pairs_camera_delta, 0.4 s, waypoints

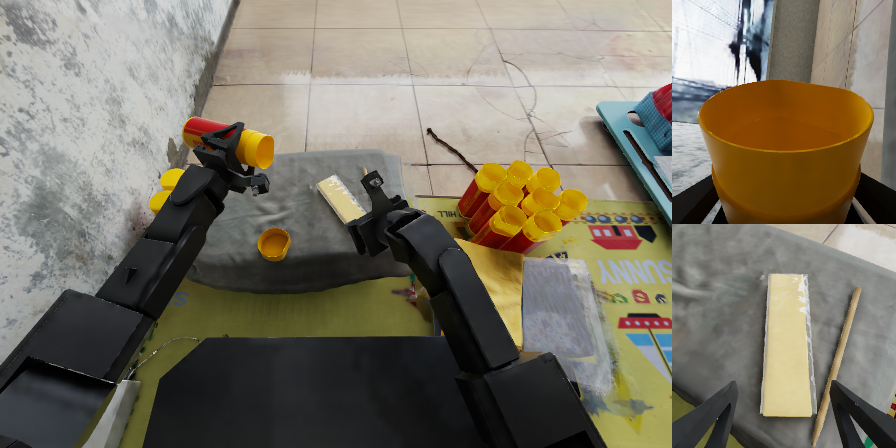R 57 -11 602, -41 -20 89, 84 -48 27, 70. L -180 -165 591, 39 -80 45, 12 53 84, 63. Base. Camera 775, 0 -49 -87

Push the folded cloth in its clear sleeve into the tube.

R: rotation rx=+0.0 ry=+0.0 rz=+0.1 grip=-1 | L: position x=-1 y=+1 z=+3 rotation rx=-0.3 ry=-0.2 rz=+0.0 grip=-23 | base forward=+0 left=+0 turn_left=+0.0
